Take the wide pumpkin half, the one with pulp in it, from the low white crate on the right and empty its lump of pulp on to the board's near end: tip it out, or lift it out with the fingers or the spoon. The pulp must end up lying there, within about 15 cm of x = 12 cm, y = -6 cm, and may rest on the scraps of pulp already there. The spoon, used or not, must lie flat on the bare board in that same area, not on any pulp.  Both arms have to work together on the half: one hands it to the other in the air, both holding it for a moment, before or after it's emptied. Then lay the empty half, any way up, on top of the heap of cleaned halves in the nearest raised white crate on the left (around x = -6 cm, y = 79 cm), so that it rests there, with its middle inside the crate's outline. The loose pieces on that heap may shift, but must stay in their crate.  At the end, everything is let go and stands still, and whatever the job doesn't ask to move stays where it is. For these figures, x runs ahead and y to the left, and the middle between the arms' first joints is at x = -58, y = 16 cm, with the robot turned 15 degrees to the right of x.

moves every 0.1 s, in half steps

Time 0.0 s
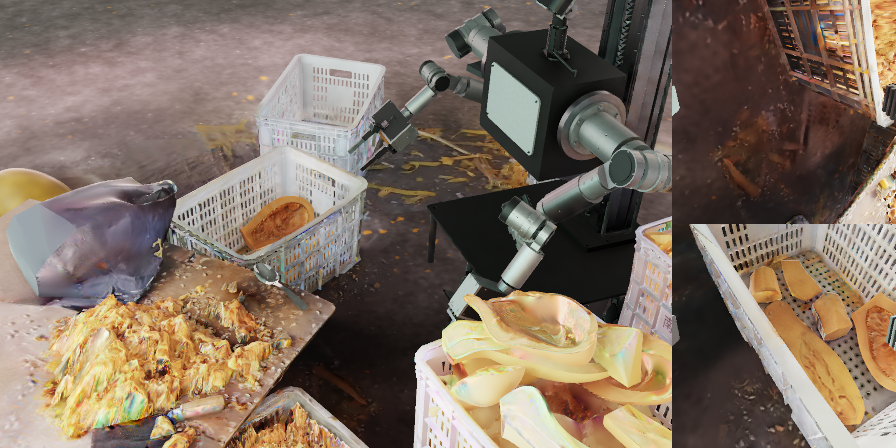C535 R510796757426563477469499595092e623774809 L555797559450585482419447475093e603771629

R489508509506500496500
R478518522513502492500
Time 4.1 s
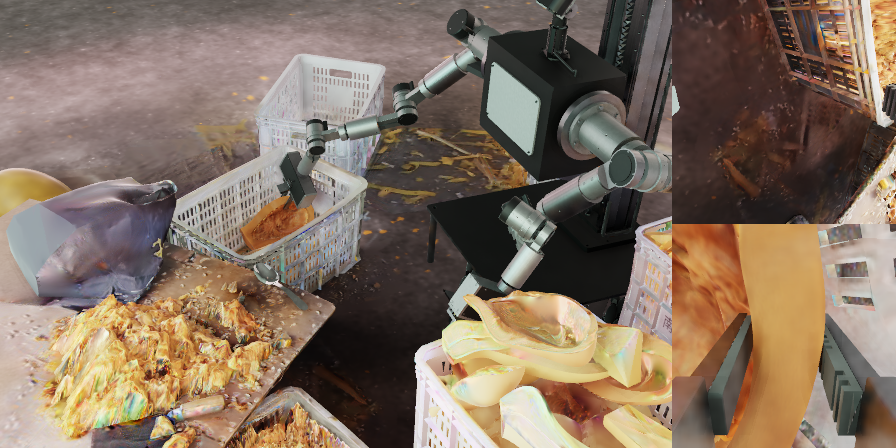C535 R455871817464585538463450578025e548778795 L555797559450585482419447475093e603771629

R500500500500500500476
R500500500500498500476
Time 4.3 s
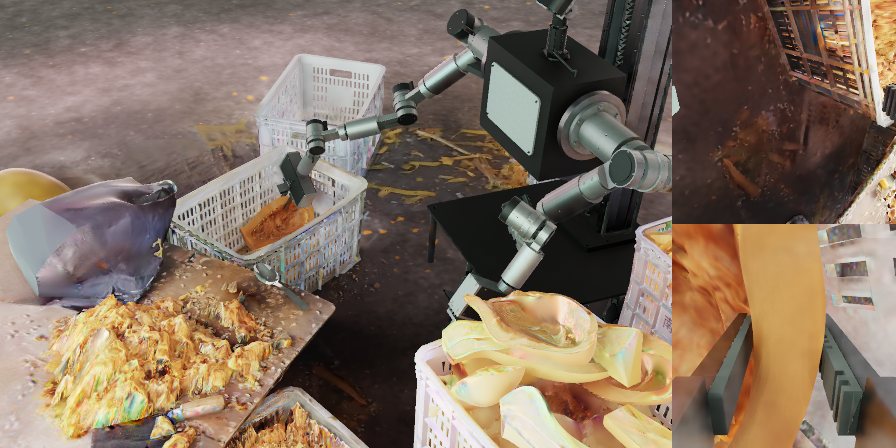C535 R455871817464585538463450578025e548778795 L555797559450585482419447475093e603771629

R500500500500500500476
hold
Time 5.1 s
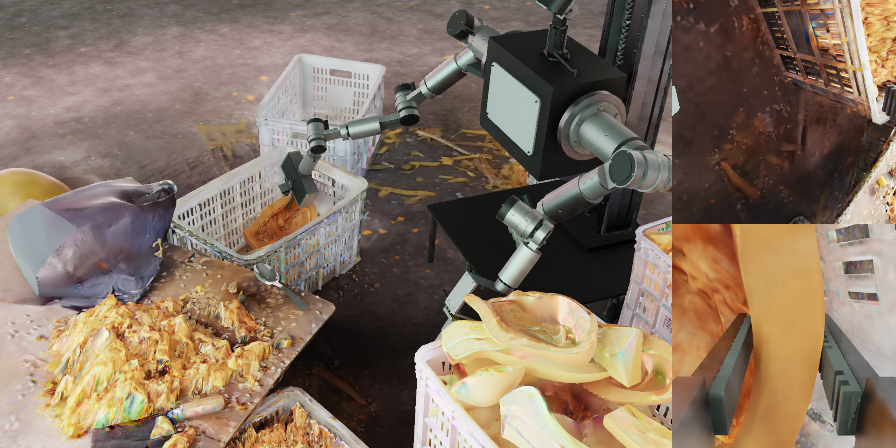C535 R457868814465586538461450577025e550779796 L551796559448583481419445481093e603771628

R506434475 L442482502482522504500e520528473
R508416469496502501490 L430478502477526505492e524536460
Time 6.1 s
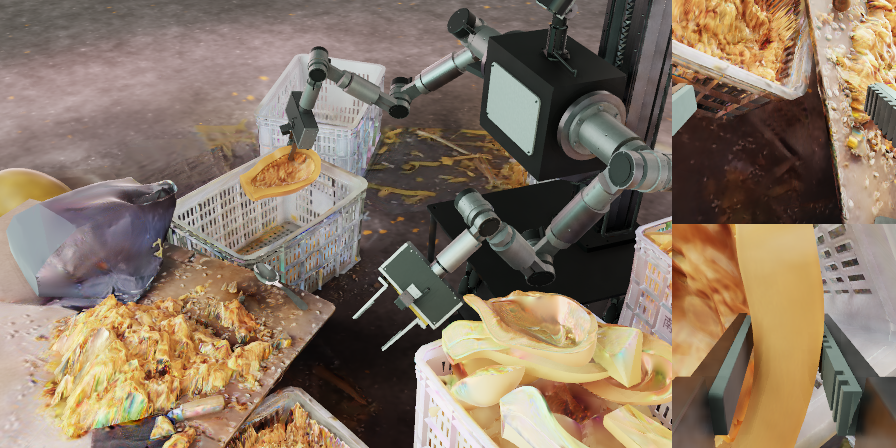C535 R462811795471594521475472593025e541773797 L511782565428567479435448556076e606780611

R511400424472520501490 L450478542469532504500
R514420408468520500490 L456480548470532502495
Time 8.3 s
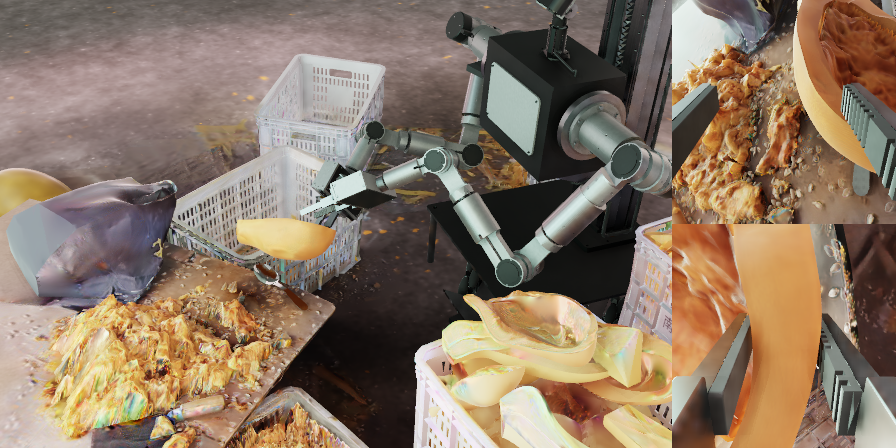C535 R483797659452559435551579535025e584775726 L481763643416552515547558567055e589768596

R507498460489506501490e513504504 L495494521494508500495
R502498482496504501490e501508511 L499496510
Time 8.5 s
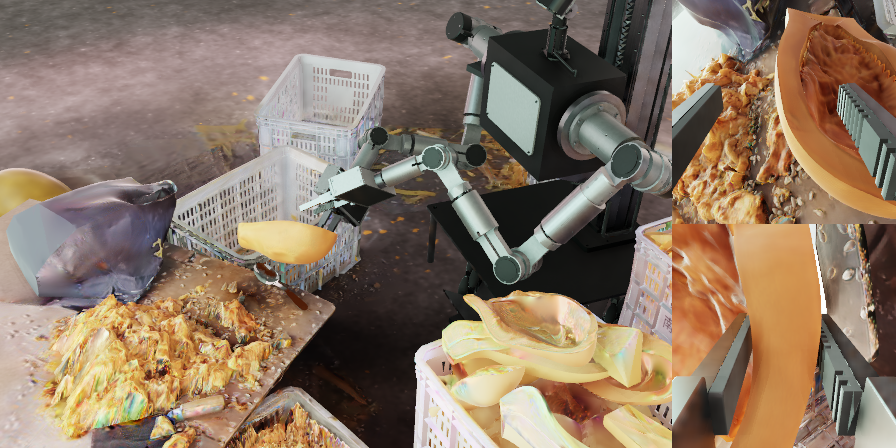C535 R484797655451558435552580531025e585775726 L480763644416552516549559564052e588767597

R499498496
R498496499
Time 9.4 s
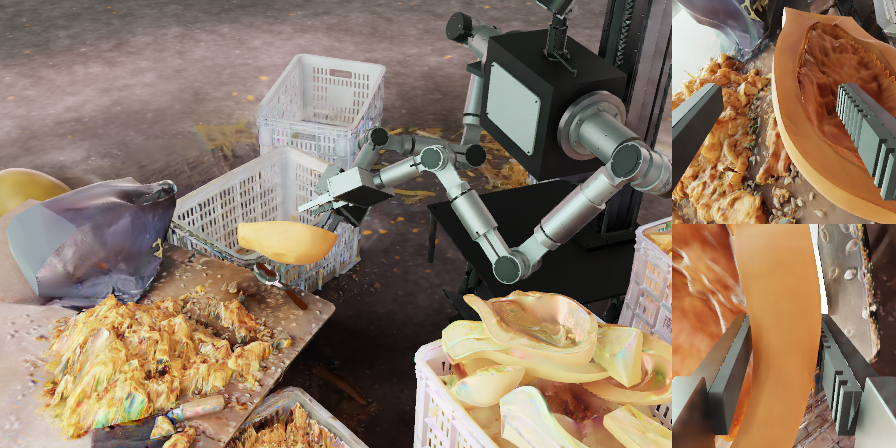C535 R483797655451557435551580531025e585775726 L479764644416552516549559564052e588767597

L473524504
L463536504503496503500
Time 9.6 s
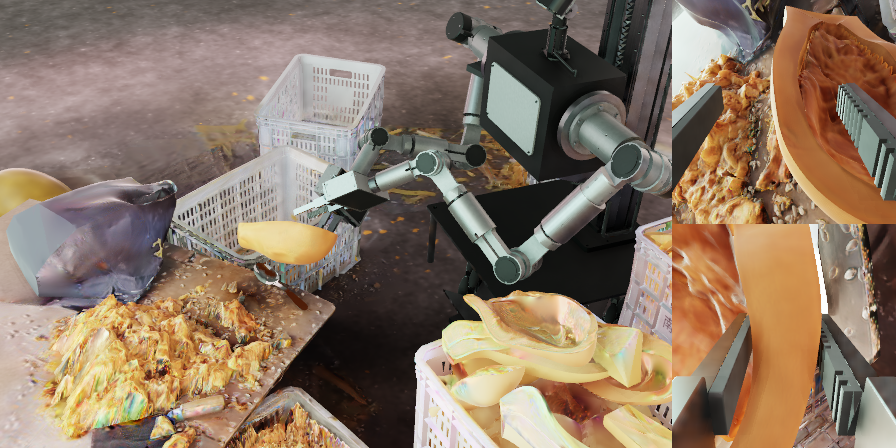C535 R483797655451557435551580531025e585775726 L476767645415551516547560565052e588768598

L459536503503494503500e508508526
L459536503e504502527
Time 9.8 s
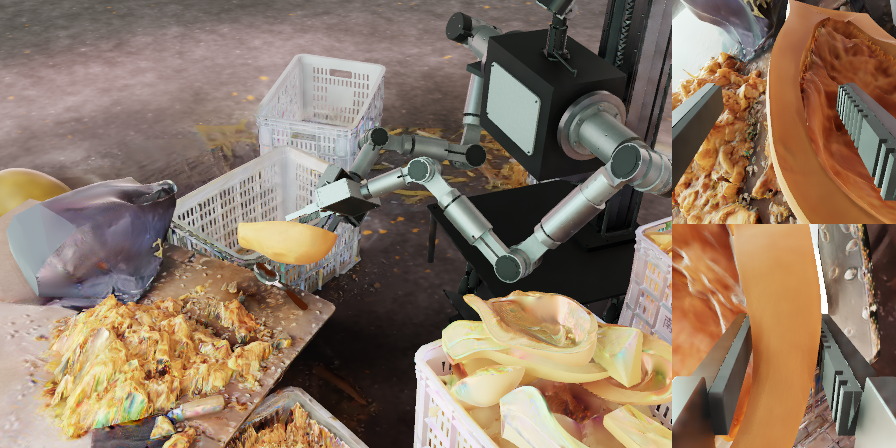C535 R483797655451557435551580531025e585775726 L471771645414550514546559567052e589768601

L469524504
L478514503
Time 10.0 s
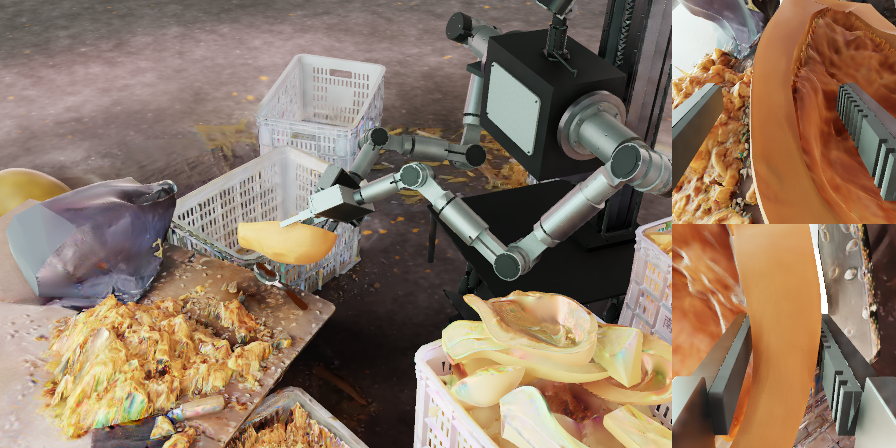C535 R483797655451557435551580531025e585775726 L468774645415550514546559566052e588768602

L485510501
L489502501
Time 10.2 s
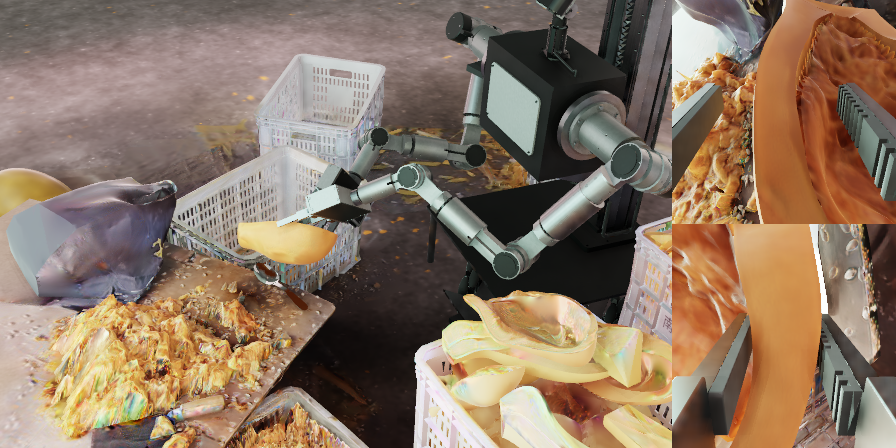C535 R483797655451557435551580531025e585775726 L467775645415550514546559566052e588767602

L494502500502500501460
L499500502502500501460
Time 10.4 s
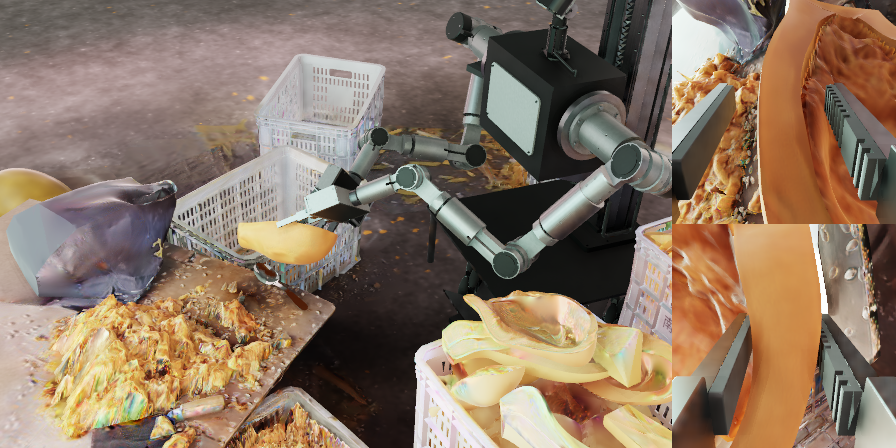C535 R483797655451557435551580531025e585775726 L466775645414549514545559567034e588767602

L500500500500500500460
L500500500500500500473
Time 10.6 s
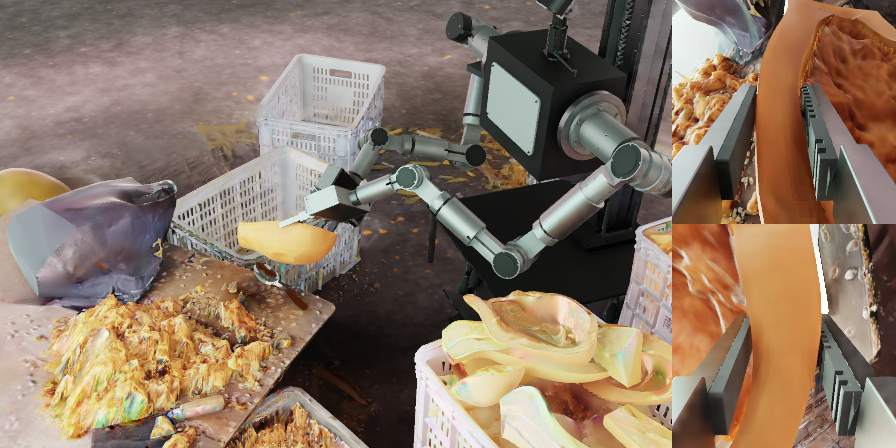C535 R483797655450557435551580531025e585775726 L466775646414550515546559567020e588767602

L500500500500500500481
L500500500500500500481
L500500500500500500481
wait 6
R500500500498500499522
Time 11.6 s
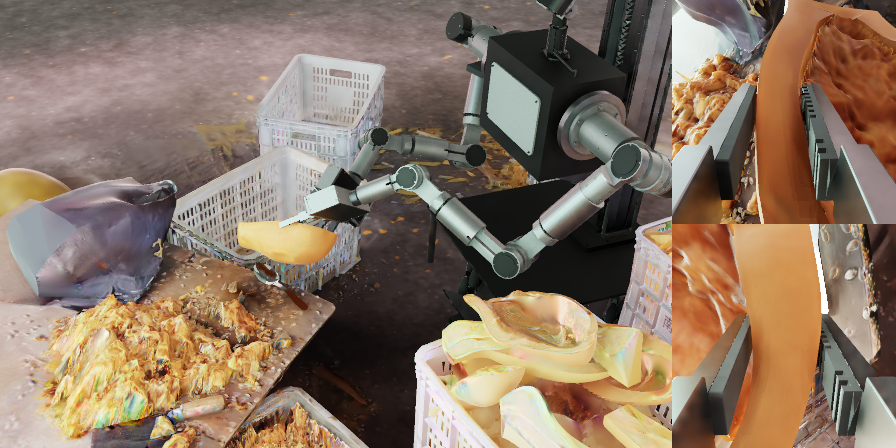C535 R483796655450557435551580531028e585775726 L466775646414550515545559567020e588767602

R500500500500500500522
R500500500500500500516
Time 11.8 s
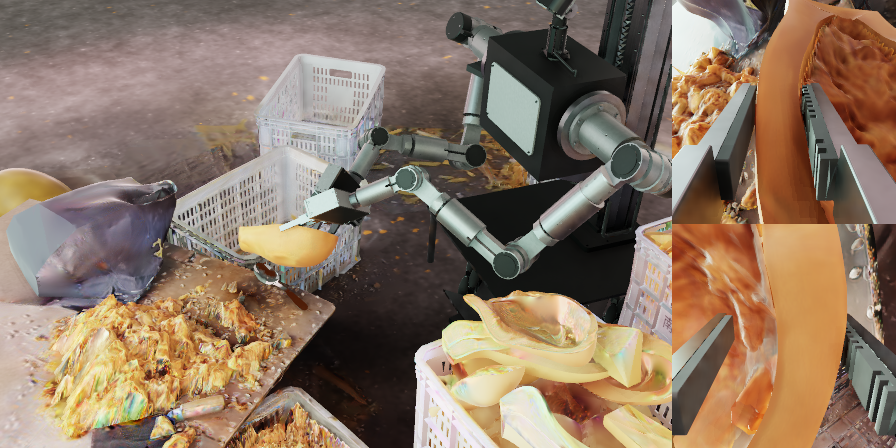C535 R483796655450557434550581531045e585775726 L467777645415551514546558567020e588767602

hold
hold
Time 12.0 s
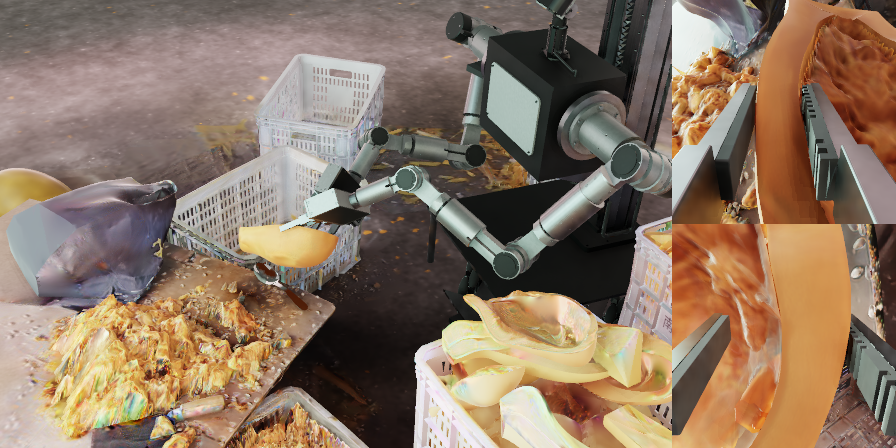C535 R483796655450556434550581531046e585775726 L467777645415551514546558567020e588767602

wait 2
R508494509
R513486517
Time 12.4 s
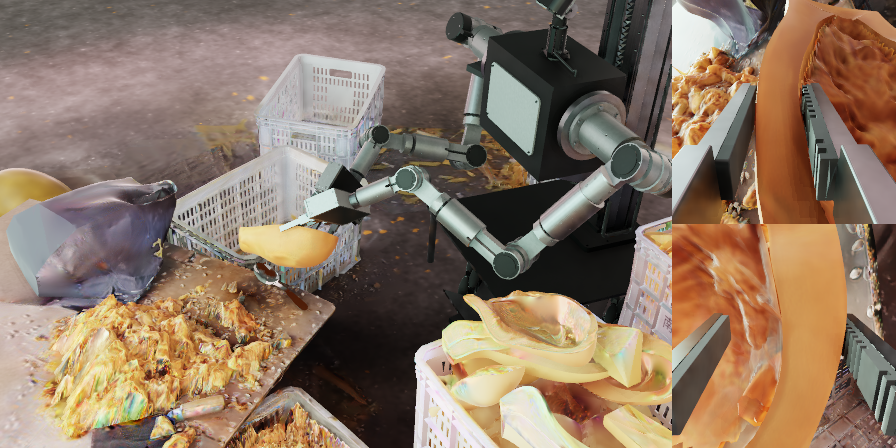C535 R484794656450556434550581531046e586775727 L467777645415551514546559567020e588767602

R524474534
R535464546e514516522
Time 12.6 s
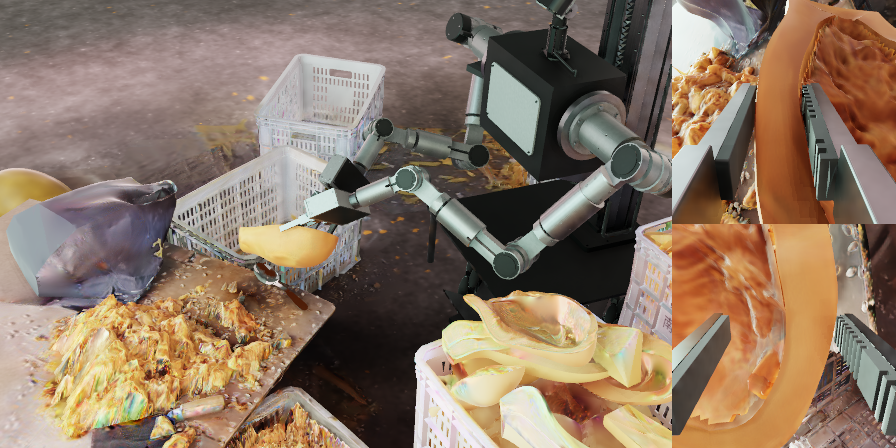C535 R487790660450556434550581530046e588776728 L467777645415551514546559566020e588767602

R537460559e507520528 L492498493495502503490
R535460571 L482496483490504505490
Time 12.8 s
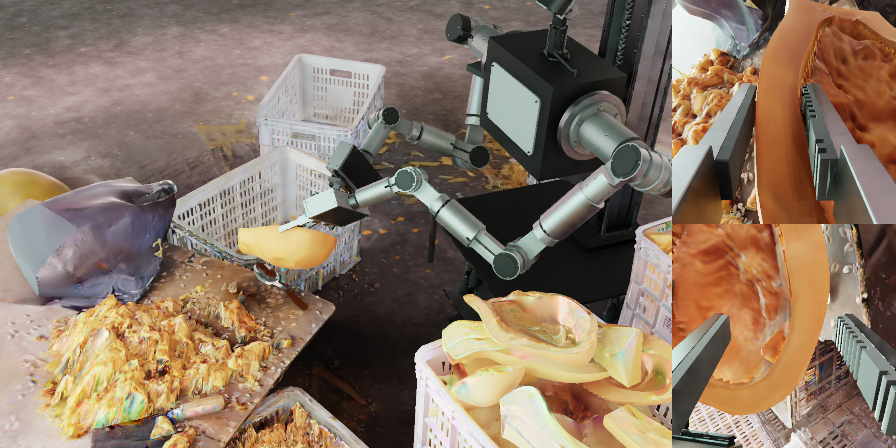C535 R491785667449555434549582530046e589778730 L465777644415551514546561564020e587767601

R527464577 L467492466482508509490
R519470580 L455488453475512513490
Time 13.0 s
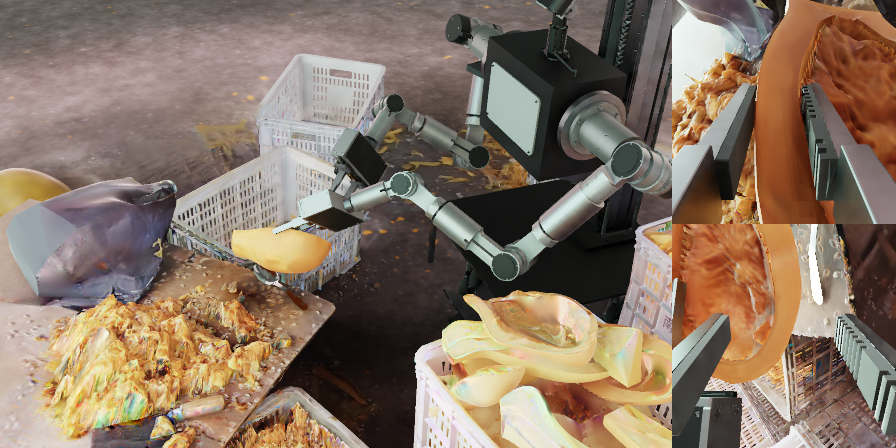C535 R493781675450555434549581530046e588779732 L461776640413548513546567557020e586765597

R514476570 L447486444470514513490
R512482557 L444484441470516515490
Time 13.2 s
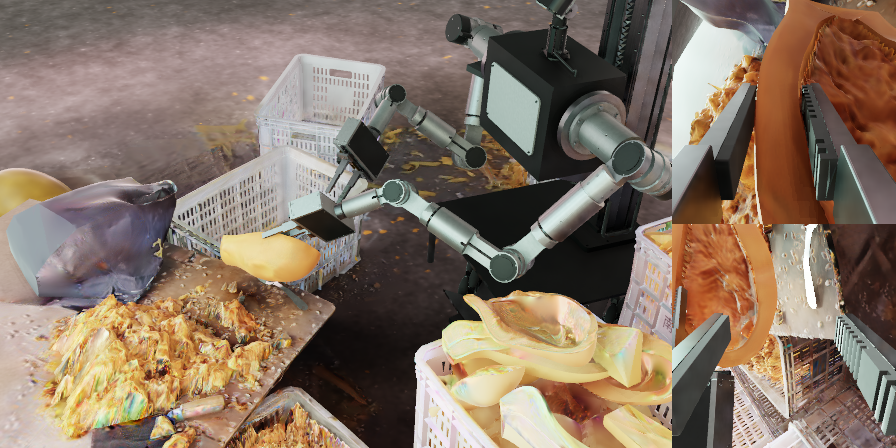C535 R495778682450555434549581530046e587780734 L456775634412545513546576546020e583762591

R508488539 L442484440470516515490
R504492525 L442486440468516514490
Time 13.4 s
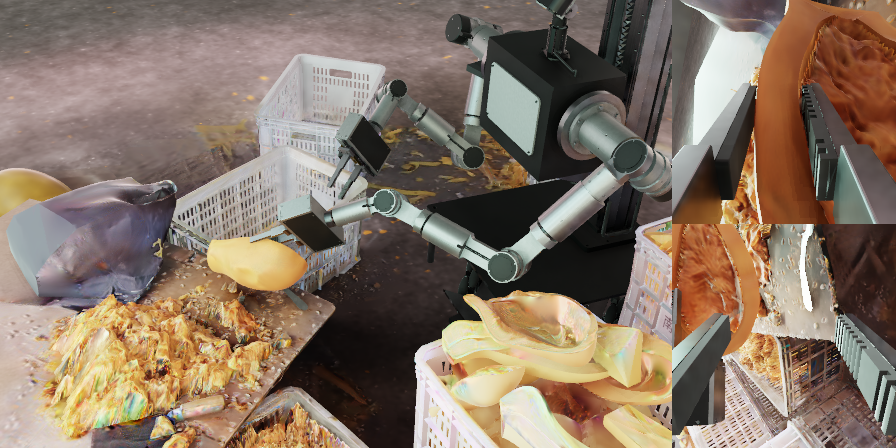C535 R496777686450556434550581530046e586781735 L449774627410542514544583534020e581758586

R502496511 L442484440467516516490
L442482440467516516490
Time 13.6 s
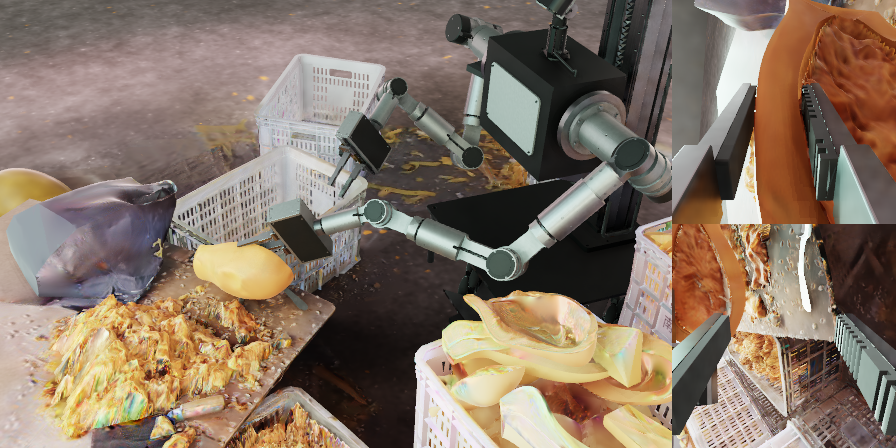C535 R496777687450556434550581530046e586781736 L443773621409539514541589521020e579753582

L447490446470516515490
L451494452470516515490
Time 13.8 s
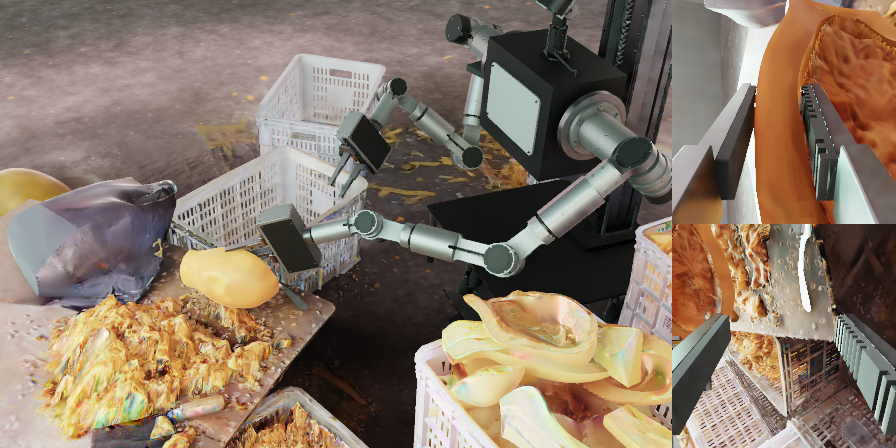C535 R496777687450556434550581530046e586781736 L437773615408535516537593508020e577748580

L465516473472514514490
L479540489476512515490
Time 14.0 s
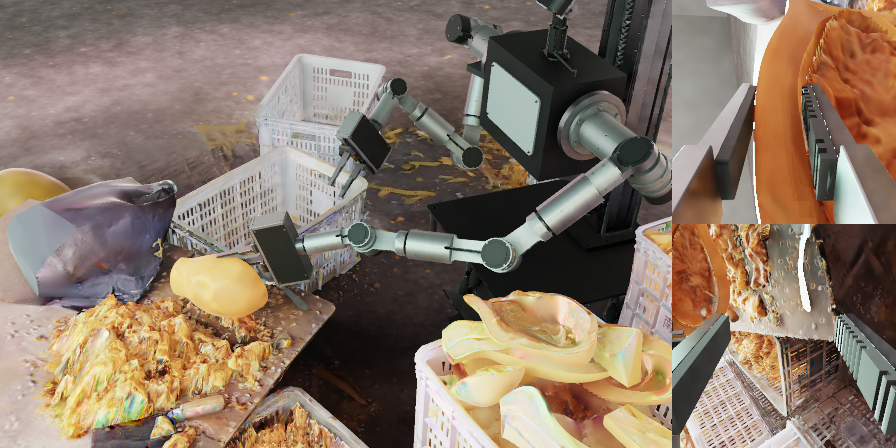C535 R496777687450556434550581530046e586781736 L434775611407532517532595497020e576747581

L489546502483512513490e503524547
L495542509486510510490
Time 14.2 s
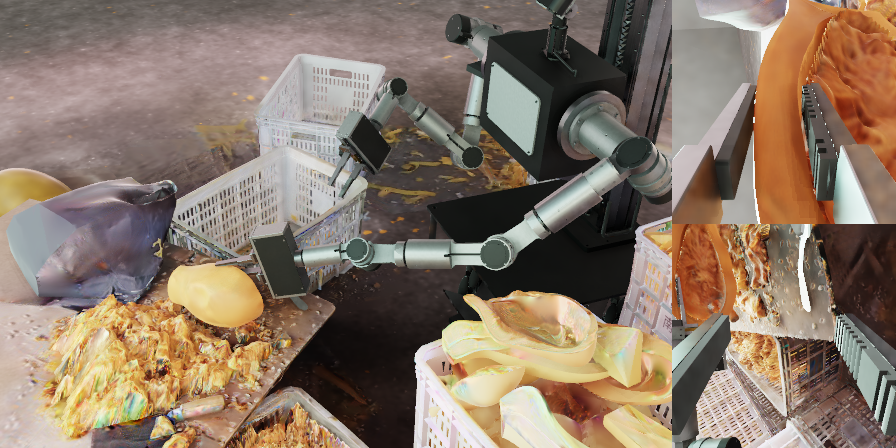C535 R496777687450556434550581531046e586781736 L433780611406529519527596490020e576749586

L497528508492506506490
L497516508495504503490
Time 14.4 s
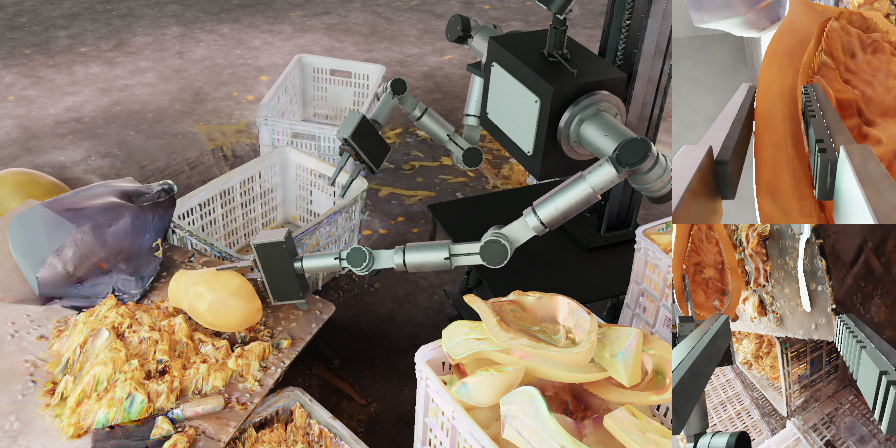C535 R496777687450556434550581531046e586781736 L433783612406528520526596487020e576750590

L497506503
hold
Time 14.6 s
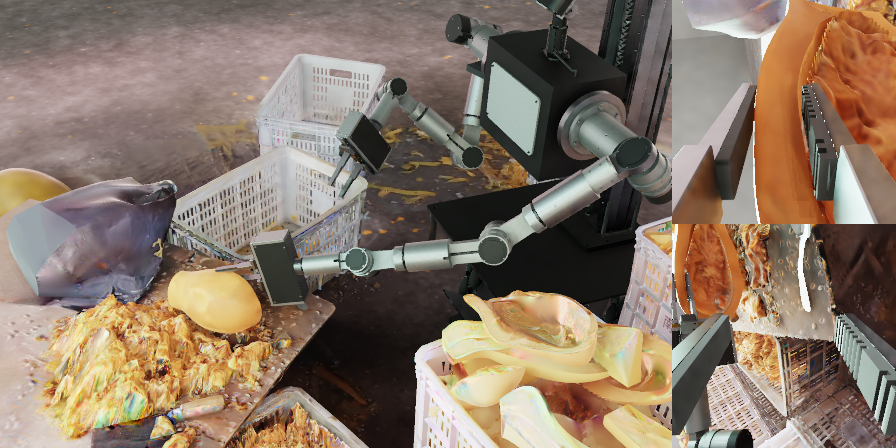C535 R496777687450556434550581531046e586781736 L432784612406528520526596487020e576750591

hold
hold
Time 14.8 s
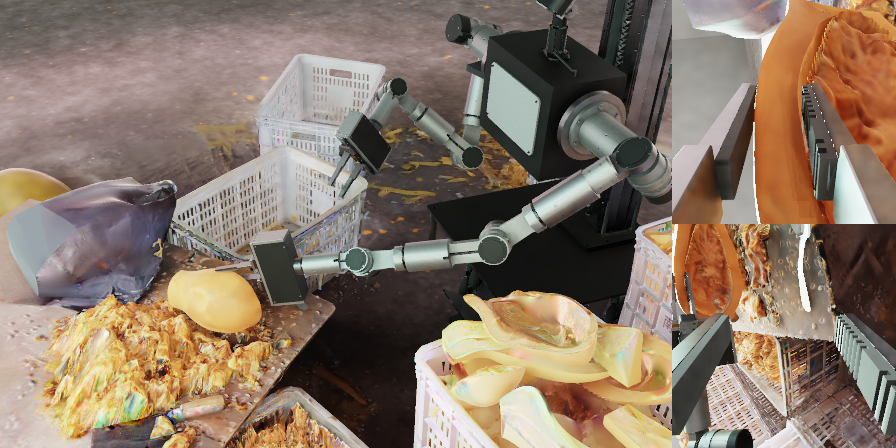C535 R496777687450556434550581531046e586781736 L432784612406528520526596487020e576750591

hold
L500500500
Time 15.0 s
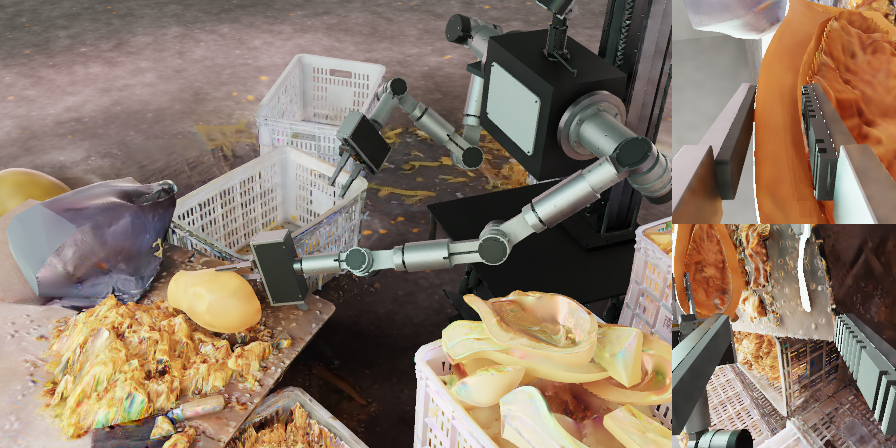C535 R496777687450556434550581531046e586781736 L432784612406528520525596486020e576750591

L500502500
L500504500
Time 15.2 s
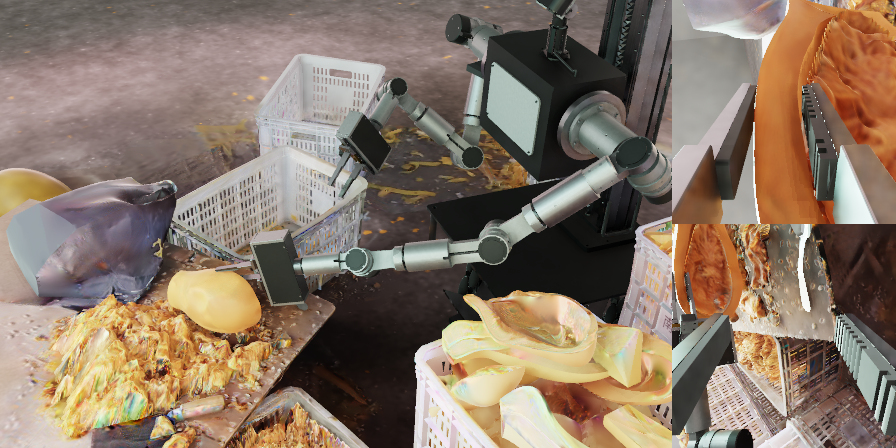C535 R496777687450556434550581531046e586781736 L432784612406528520525596486020e576750592

L500504500
L500504500
